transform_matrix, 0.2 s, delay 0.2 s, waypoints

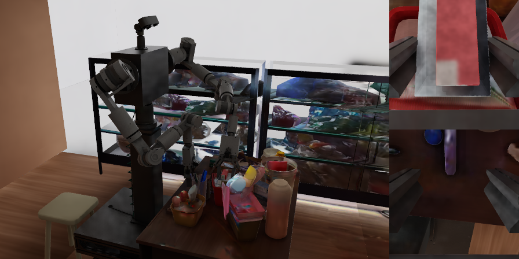R 268 -139 57, 7 0 -100, 13 -99 1, 57. L 463 -179 136, 3 -54 -84, -100 -7 1, 55. Camera 849 -1678 947, -32 88 -34, 94 34 0
right matrix: 0.989 0.129 0.066 0.268 0.129 -0.992 0.001 -0.139 0.066 0.008 -0.998 0.057; gripper: 0.057
left matrix: 0.063 -0.997 0.035 0.463 -0.836 -0.071 -0.544 -0.179 0.545 0.005 -0.838 0.136; gripper: 0.055

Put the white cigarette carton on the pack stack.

right matrix: 0.988 0.136 0.073 0.268 0.136 -0.991 0.003 -0.140 0.073 0.007 -0.997 0.058; gripper: 0.056
left matrix: 0.062 -0.997 0.041 0.464 -0.839 -0.074 -0.538 -0.151 0.540 -0.001 -0.842 0.180; gripper: 0.052
